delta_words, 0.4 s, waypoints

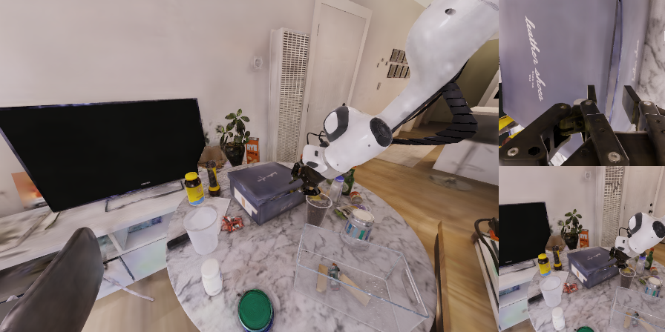R 171 356 527, -36 77 53, 41 64 -65, 32. Camera 527, -1 44 90, 100 3 0

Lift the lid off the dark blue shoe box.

R left 19 down 43 away 22 tipaway 0 open 1
